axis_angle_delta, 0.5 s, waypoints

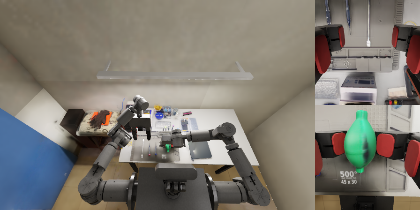R 397 -41 27, 17 2 -99, -3 -100 -3, 14. L 434 216 120, -20 0 -98, 5 100 -1, 106. Camera -59 67 1219, 63 1 -78, 1 -100 0

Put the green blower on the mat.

right position: -0.3 1.4 0.0; rotation: 0.42 -0.29 0.86 2.2; gripper: 1.2
left position: 0.0 0.0 0.0; rotation: -0.35 0.31 0.89 0.5; gripper: 10.6
